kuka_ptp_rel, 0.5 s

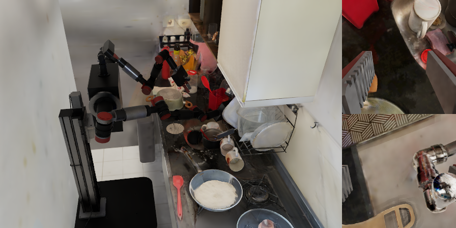R joints -12 115 -66 -13 -21 15 104, 792 -29 189, 86 49 -13, 30 -28 91, 70. L joints -136 -100 120 -110 -11 120 -16, 529 207 204, 51 -23 -83, -42 -91 -1, 40. Camera 154 -1553 1226, 12 82 -56, 99 -14 0

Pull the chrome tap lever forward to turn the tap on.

R: PTP_REL {A1 3.43, A2 -1.58, A3 1.07, A4 -6.21, A5 2.37, A6 2.60, A7 -2.58}
L: GRIP(39.3)
